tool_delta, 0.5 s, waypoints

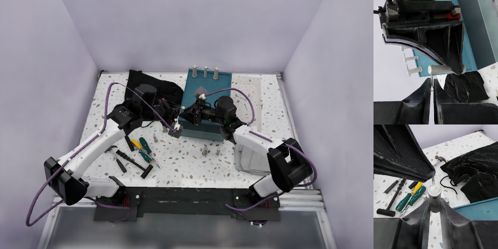R -31 741 486, -94 4 32, 33 13 94, 13. L -44 694 478, 80 51 33, -33 82 -46, 2. Camera 979, -1 87 50, 100 1 0

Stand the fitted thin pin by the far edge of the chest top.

R500500500500500500487 L502502504499502499498
